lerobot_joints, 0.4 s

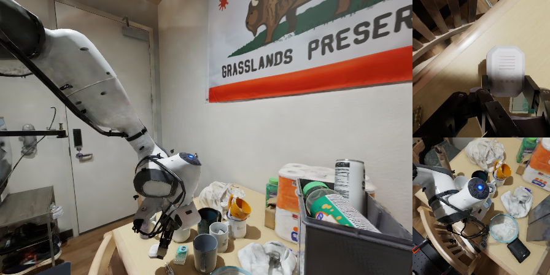R joints -5 15 2 -137 24 139 16, 453 22 94, -15 29 -95, 66 74 12, 45. Camera 248 -463 534, 62 77 -12, 78 -63 0
{"j1.pos": -5.0, "j2.pos": 14.5, "j3.pos": 1.7, "j4.pos": -137.2, "j5.pos": 23.8, "j6.pos": 139.3, "j7.pos": 16.4, "grip.pos": 51}

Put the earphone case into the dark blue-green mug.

{"j1.pos": -1.8, "j2.pos": 12.1, "j3.pos": 2.7, "j4.pos": -136.2, "j5.pos": 17.2, "j6.pos": 148.7, "j7.pos": 10.6, "grip.pos": 5}
